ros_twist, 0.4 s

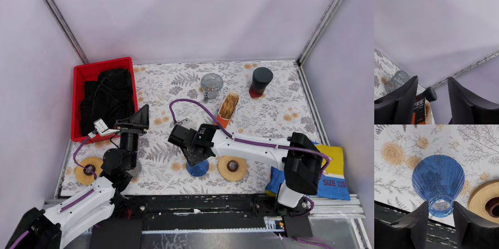R 169 5 105, 32 11 -94, 47 -88 6, 33. L 284 185 281, 96 -5 29, -28 -42 86, 41. Camera -110 27 892, 48 1 -88, -1 -100 -2

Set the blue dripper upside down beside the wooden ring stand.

right_twist: {linear: {x: 0.000, y: 0.001, z: -0.017}, angular: {x: 0.00, y: 0.00, z: 0.00}}
right_gripper: {position: 0.000}
left_twist: {linear: {x: 0.000, y: 0.000, z: 0.000}, angular: {x: 0.00, y: 0.00, z: 0.00}}
left_gripper: {position: 0.040}
